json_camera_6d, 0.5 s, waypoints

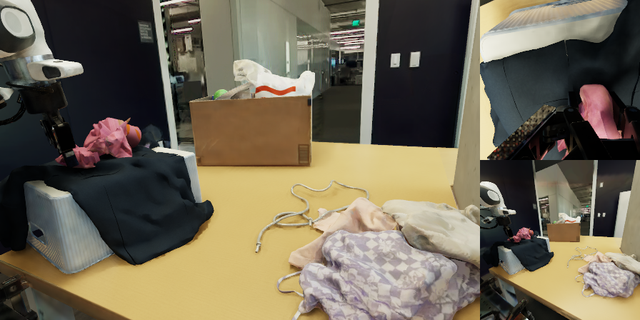R -379 0 674, 16 91 38, -66 -19 73, 36. Camera 359, -6 -96 -27
{"arm": {"position": [-0.379, 0.000, 0.674], "rotation": [-0.738, 0.362, -0.569, -0.656, -0.187, 0.731], "gripper": 0.036}}

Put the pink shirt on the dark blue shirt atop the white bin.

{"arm": {"position": [-0.380, 0.000, 0.673], "rotation": [-0.738, 0.361, -0.570, -0.656, -0.186, 0.731], "gripper": 0.075}}
